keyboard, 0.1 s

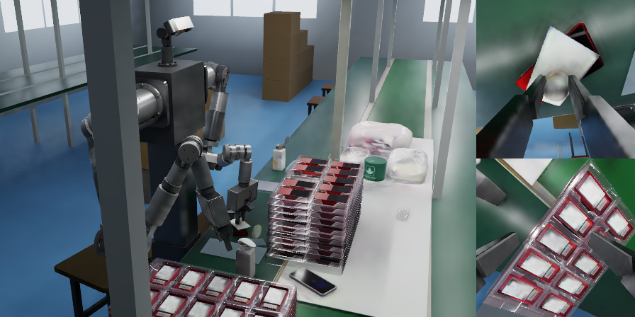R -40 728 1286, 29 95 -10, 31 -19 -93, 80. L 7 930 1823, -9 99 6, -57 0 -82, 25. Camera 978, 0 34 94, 100 0 0

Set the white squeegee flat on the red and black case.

L> a2 f1 s1 z25
